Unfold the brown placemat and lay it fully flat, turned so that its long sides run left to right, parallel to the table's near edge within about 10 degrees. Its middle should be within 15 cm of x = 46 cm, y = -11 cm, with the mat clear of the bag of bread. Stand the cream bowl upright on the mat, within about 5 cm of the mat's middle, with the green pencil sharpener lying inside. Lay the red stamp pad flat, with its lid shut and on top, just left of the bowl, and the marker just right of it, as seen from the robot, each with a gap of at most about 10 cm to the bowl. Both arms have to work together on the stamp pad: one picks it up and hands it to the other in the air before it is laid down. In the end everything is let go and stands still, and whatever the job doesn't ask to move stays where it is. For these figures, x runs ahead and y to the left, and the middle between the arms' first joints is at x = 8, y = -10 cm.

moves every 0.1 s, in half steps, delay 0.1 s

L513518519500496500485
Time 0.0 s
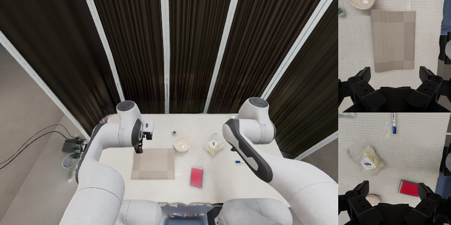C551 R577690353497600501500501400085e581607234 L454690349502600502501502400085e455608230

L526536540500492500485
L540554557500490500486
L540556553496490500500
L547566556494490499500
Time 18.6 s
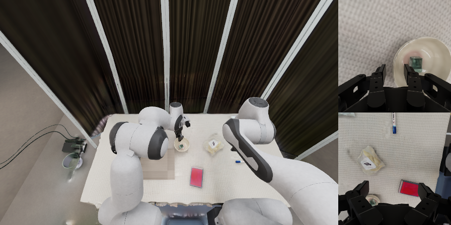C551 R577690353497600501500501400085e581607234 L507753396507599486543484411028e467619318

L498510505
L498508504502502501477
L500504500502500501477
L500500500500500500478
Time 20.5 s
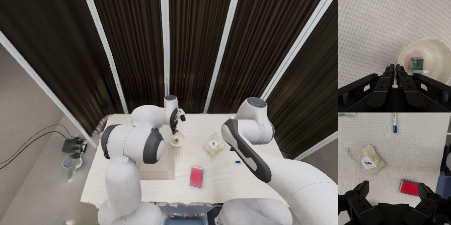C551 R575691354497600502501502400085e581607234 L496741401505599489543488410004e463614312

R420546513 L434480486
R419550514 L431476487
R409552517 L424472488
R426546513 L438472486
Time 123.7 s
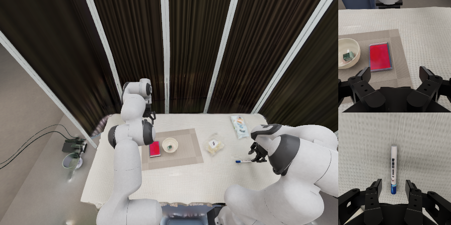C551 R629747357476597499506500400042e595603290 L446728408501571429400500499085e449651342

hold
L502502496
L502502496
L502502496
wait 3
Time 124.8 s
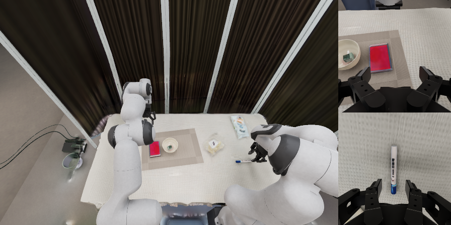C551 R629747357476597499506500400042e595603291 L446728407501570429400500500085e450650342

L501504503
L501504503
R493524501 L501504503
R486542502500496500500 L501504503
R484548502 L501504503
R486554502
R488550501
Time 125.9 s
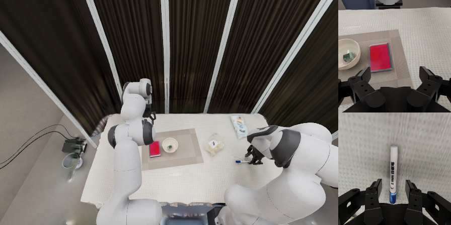C551 R627758357475597498508500400042e600607297 L446728407500570429400500500085e450650342

R498518505
R497516507
R497518507
R497516507
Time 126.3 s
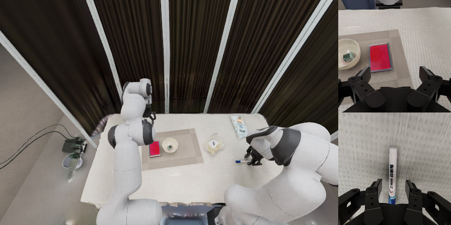C551 R627760356475597498508500400042e602608299 L446728407500570429400500500085e450650342

R497512507
R497506507
R499502508
R499500508
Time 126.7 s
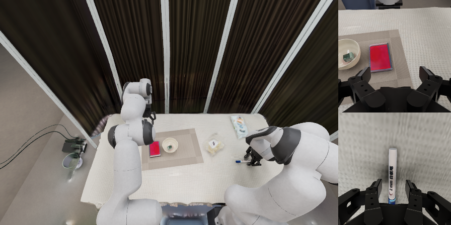C551 R627762356475597498508500400042e603608300 L446728407500570429400500500085e450650342

R497500507
R496500505
hold
hold
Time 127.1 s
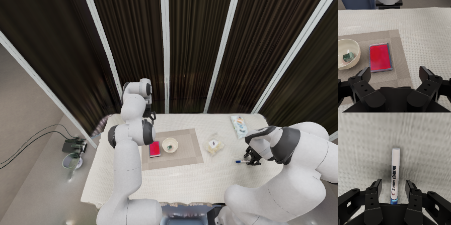C551 R627762357476597498508500400042e603609300 L446728407500570429400500500085e450650342

hold
R502502496
R502502496
R502502496
R502500496
R502500496
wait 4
R500500500500500500460
R500500500500500500460
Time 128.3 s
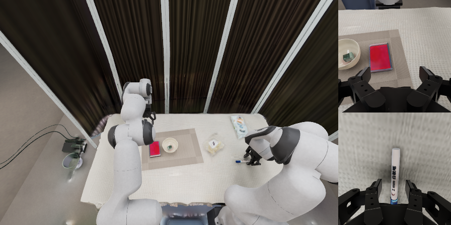C551 R627762357476597498508500400042e603609301 L446729407500570429400500500085e450650342

R500500500500500500460
R500498500500500500475
R501498498500500500488
R501500498500500500488
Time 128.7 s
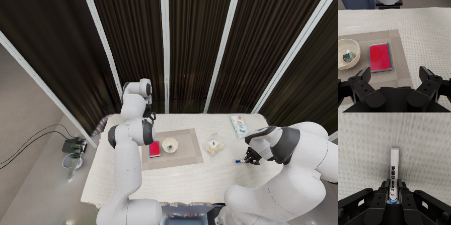C551 R627762357476597498508500400012e602608300 L446729407500570429400500500085e450650342

R501500498500500500488
R501500498
R500500500
R500500500
R500500500
R500452500
R500404500
R488364501500492500490
R476332505498486499490
R448334510500470496490
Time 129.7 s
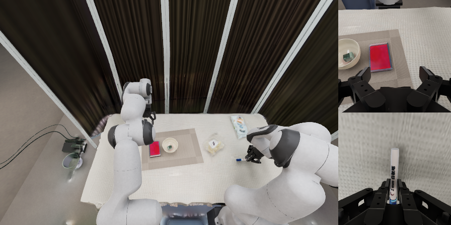C551 R626754358474597498509501400012e598606296 L446728407500571429400500500085e450650342

R420352513498458495490
R401398515498454495490
R398440514498454495490
R406470511498456495490
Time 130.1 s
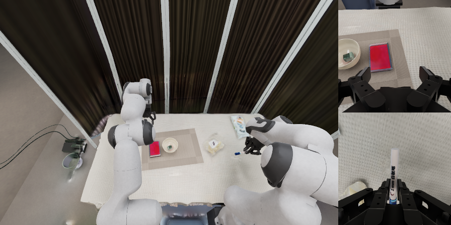C551 R615734363475597495526502403012e586601284 L446728407500571429400500500085e450650342

R412488505497458497490
R415494504495458496490
R416492506497458497490
R442492503497468497490
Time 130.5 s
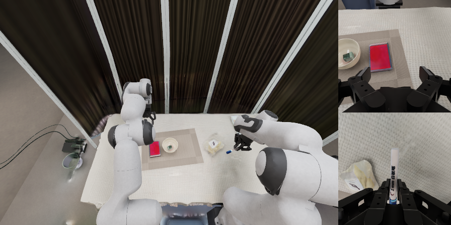C551 R601733366477597491543502410012e582600283 L446729407500571429400500500085e450650342

R441492504497468497490
R439490508497466497490
R428490514497462497490
R444490512497468497490
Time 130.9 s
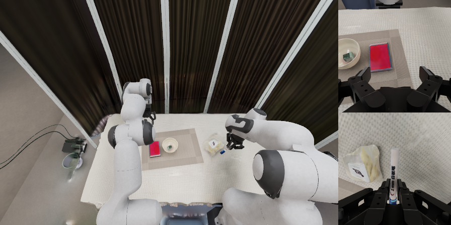C551 R590733368478597488556502417012e580600283 L446729407500571429400500500085e450650342

R438492516497468497490
R435494519497466497490
R426496524495462496490
R443498521495468498490
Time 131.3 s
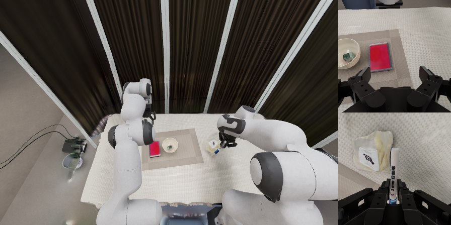C551 R579732370481597486567502426012e578600284 L446729407500571429400500500085e450650342

R437498523495468498490
R436500526496466498490
R426500528496462498490
R444500523496470498490
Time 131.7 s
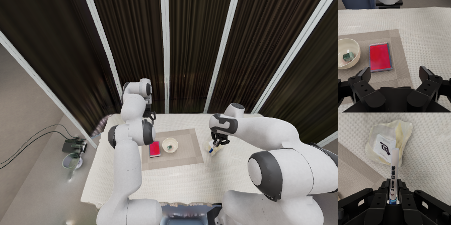C551 R568732373484597483577502436012e577601286 L446729407500571429400500500085e450650342

R437500524495468498490
R434500525495466498490
R423500529495462498490
R440500526496470498490
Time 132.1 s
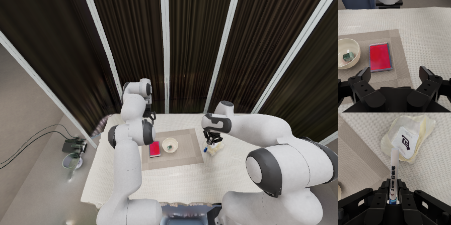C551 R558732376487597481585501448012e577602290 L446729407500571429400500500085e450650342

R438500527496468498490
R435500528495466498490
R425500530495462496490
R442500527496470498490
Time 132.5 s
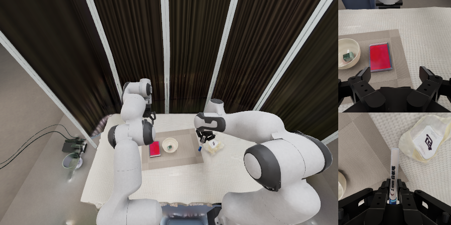C551 R547732379490597479592501461012e577603296 L446729407500571429400500500085e450650342

R438512527496468498490
R439522530497464497490
R441526529497464497490
R439546530496462498490
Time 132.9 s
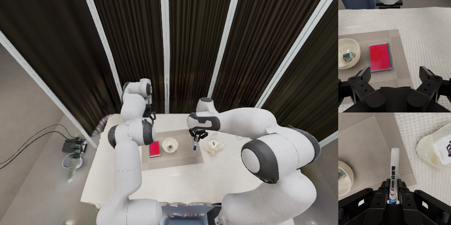C551 R537733381493597478597501475012e577606302 L446729407500571429400500500085e450650342

R444562528496460498490
R450572528496460498490
R452580529498462499490
R451586531498464499490e483562587
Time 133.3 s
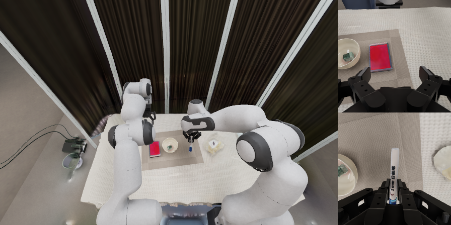C551 R528742383498597476600500493012e576611312 L446729407500571429400500500085e450650342

R463572529501470498490e482554571
R468562527501480498490
R473552525501488498490
R485544524503492497490
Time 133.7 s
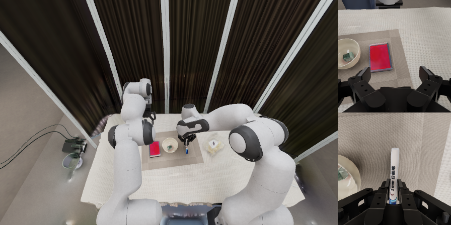C551 R521753384500597475600501505012e574618322 L446728407500571429400500500085e450650342

R494540524503494497490
R501534522504496495520
R504526521504498495520
R504514521504498495520
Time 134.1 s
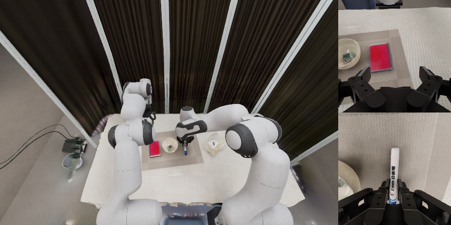C551 R519759384500597474600502507017e573622326 L446728407500570429400500500085e450650342

R503504519504498495510
R503498519504498495500
R503496519504498495500
R503492519504498495500
R505490518504498495500
